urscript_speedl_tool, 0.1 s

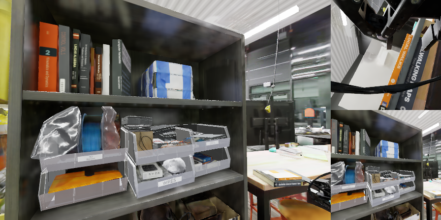R 774 387 726, -14 2 99, 34 94 3, 49. Camera 446, 0 -3 100, 100 0 0

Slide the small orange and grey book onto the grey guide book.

speedl(in_tool([-0.002, 0.004, 0.002, 0.00, 0.00, 0.00]), a=5)
rq_move(117)
